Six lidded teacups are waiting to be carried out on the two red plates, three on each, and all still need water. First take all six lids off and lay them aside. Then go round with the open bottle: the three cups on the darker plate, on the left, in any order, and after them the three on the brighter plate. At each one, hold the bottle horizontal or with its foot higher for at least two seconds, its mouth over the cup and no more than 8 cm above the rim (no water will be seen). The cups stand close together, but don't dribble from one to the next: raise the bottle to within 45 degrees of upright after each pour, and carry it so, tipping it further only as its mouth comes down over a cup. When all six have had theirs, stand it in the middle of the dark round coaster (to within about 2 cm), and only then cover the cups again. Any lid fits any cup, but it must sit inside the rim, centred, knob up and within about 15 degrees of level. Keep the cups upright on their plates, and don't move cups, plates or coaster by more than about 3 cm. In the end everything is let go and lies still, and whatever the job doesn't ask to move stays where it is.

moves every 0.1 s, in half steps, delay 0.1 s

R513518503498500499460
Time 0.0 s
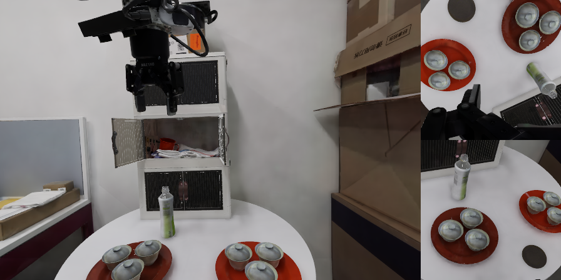C504 R470494353498597523413487548088e396436244

R528534506497498500460
R544558511496498499460
R560574514494496498470
R566582516492494497480
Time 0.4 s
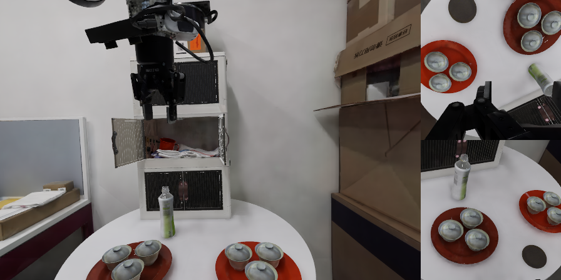C504 R472498354497597522413486548061e398434247

R569584515492492497489
R571584517492492497500
R571582517492492497500
R553558513494494495500
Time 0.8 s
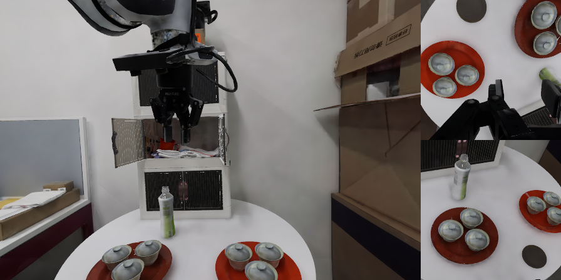C504 R481511356496598519413488547045e403431255

R553556513494494495500
R556556516494492495500
R565562517494492495500
R555548514495492496500
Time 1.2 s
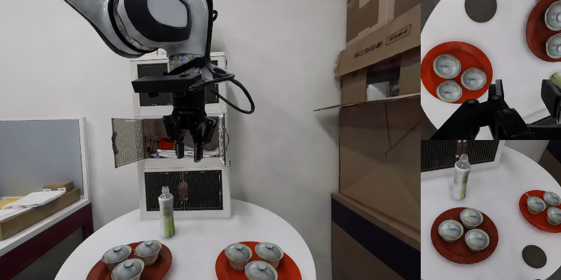C504 R488520358497599516412490546045e409428263

R558552517495492496500
R560556521495492496500
R566564523495492496500
R551550522497494498500
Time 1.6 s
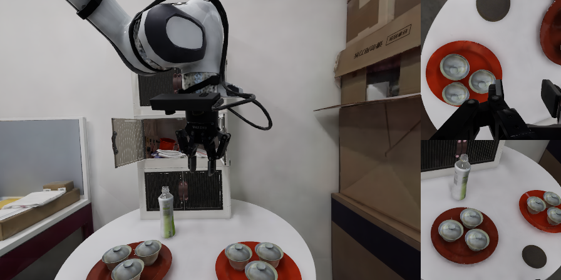C504 R495529358498599513411492544045e414427271

R553554523497494498500
R556556526497494498500
R562564528497494498500
R550550524
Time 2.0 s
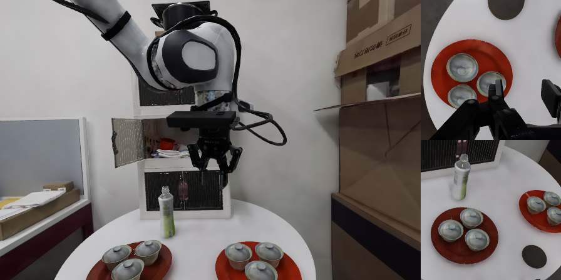C504 R501536360498600510410494543045e419427280

R554556524497494500500
R559558525496494499500
R568566527497494498500
R556552523497494498500
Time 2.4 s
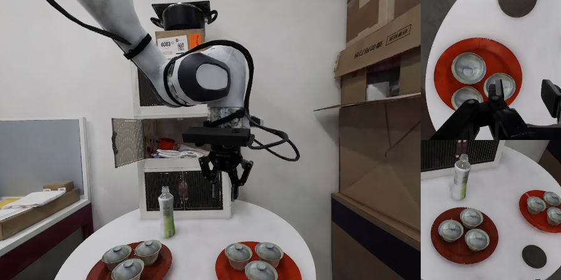C504 R508546362498600507409495541045e425429291

R556558523497494498500
R558560522497494498500
R566568523497494498500
R555552517497494498500
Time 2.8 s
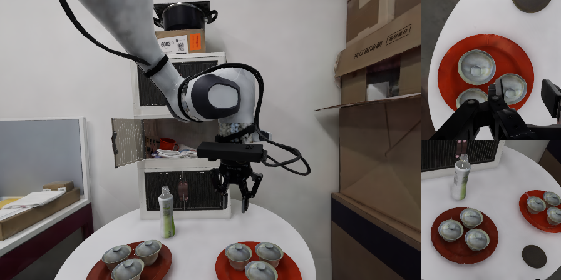C504 R514555364498600504408497540045e431433301

R558560517497494498500
R559566518497494498500
R564574519497494498500
R552558518
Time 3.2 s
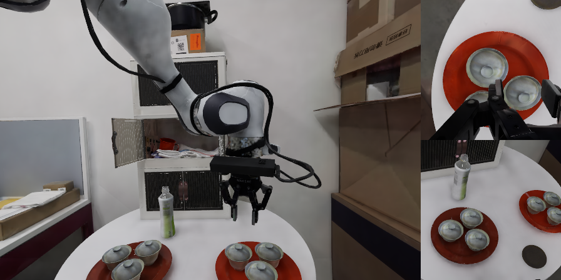C504 R521564365499600501408498538045e436437310

R547564518
R540562521
R535560520501496498500
R533556516
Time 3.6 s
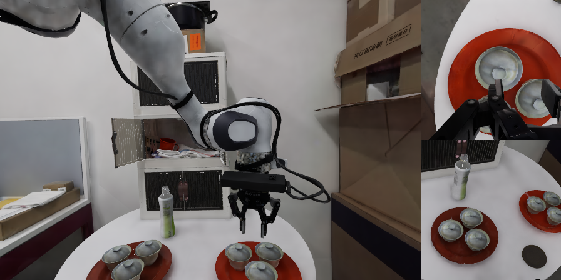C504 R526573366499600499407499537045e441443317

R529546515
R523538516
R517532513
R513526513
